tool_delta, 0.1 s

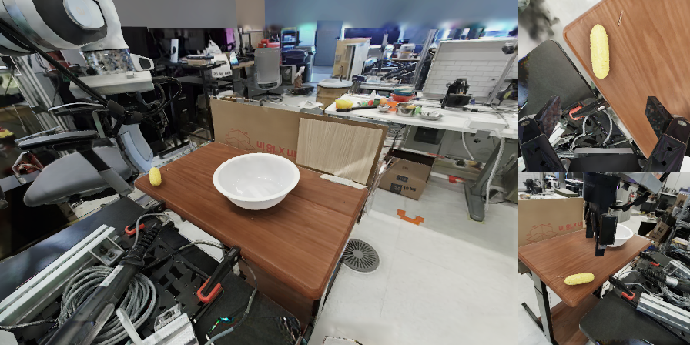R -310 223 493, 2 100 -1, 92 -2 38, 88. Camera 349, -2 54 84, 100 4 0

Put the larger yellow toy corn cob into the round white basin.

R528496544502502492500
